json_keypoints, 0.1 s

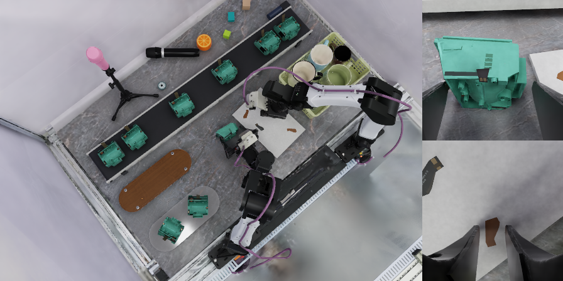R 288 -117 25, 24 28 -93, 75 -66 0, 26. L 316 62 45, 99 -4 -15, -5 -100 -1, 82. Camera 138 300 1402, 15 -12 -98, -62 -78 0
{"right": {"points": [259.1, -150.1, 136.6, 270.6, -101.4, 25.1, 305.3, -132.1, 24.9]}, "left": {"points": [197.4, 67.4, 63.4, 313.6, 11.2, 44.9, 318.3, 113.2, 46.1]}}

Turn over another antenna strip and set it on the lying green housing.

{"right": {"points": [258.6, -151.2, 129.9, 269.5, -103.2, 18.1, 304.0, -133.8, 17.8]}, "left": {"points": [197.4, 67.4, 63.4, 313.6, 10.8, 44.9, 318.3, 113.6, 46.1]}}
